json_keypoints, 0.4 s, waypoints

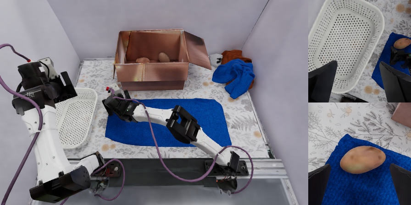R 349 248 50, 76 40 -52, 47 -88 1, 92. L 249 411 303, 68 29 -68, 39 -92 0, 69. Camera -126 23 852, 51 2 -86, 0 -100 -2
{"right": {"points": [258.3, 200.0, 111.8, 322.7, 297.2, 49.2, 375.4, 198.7, 50.1]}, "left": {"points": [167.5, 376.4, 384.9, 266.0, 369.5, 303.4, 231.4, 451.7, 303.4]}}

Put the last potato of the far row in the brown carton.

{"right": {"points": [276.3, 207.4, 87.0, 339.2, 305.8, 24.6, 393.7, 207.9, 25.9]}, "left": {"points": [167.3, 376.3, 384.9, 265.9, 369.3, 303.5, 231.1, 451.7, 303.3]}}
